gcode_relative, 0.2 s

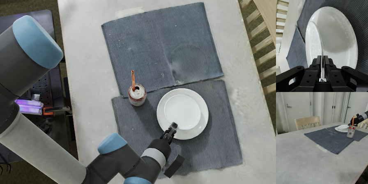R 580 -286 88, 55 56 -62, -43 -44 -79, 5. Camera 439 -363 1132, 4 21 -98, 98 -18 0

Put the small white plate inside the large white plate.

G91 G1 X0.0 Y0.0 Z0.0 A0.0 B0.0 C0.0 S0.0
